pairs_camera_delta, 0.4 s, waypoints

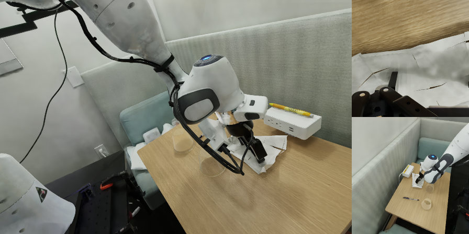R 248 115 556, 50 73 47, -20 -43 88, 88. Camera 447, -34 -81 -47

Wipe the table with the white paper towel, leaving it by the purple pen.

position x=-30 y=-17 z=+67 rotation rx=-1.6 ry=-3.4 rz=-0.9
